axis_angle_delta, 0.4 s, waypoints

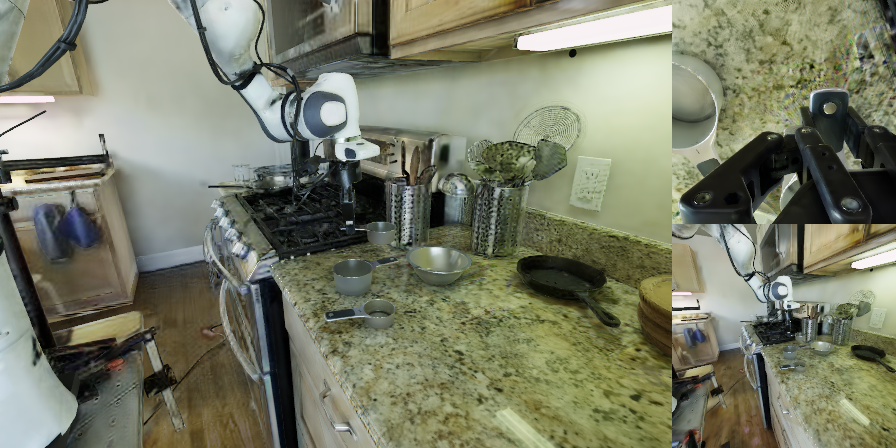R 620 182 93, 6 -4 -100, 55 84 0, 26. Camera 219 -484 374, 45 83 -33, 87 -49 -4

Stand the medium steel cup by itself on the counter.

position: 1.4 0.8 -5.2; rotation: -0.40 -0.78 0.48 2.7; gripper: 0.0
